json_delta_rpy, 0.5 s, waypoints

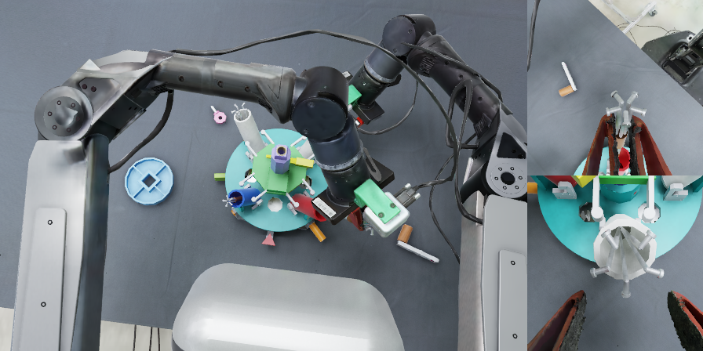R 525 -86 148, -34 36 -87, 72 69 0, 53. L 296 -109 328, -41 -39 -82, -69 73 0, 8. Camera 159 23 1027, 26 3 -96, 10 -99 0

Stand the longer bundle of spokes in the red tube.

{"right": {"position": {"x": -0.6, "y": 0.3, "z": 0.8}, "rotation": {"roll": -0.4, "pitch": -0.5, "yaw": -0.6}, "grip": 0.65}, "left": {"position": {"x": 1.0, "y": 4.9, "z": -12.1}, "rotation": {"roll": 0.0, "pitch": 0.0, "yaw": -0.1}, "grip": 0.00}}
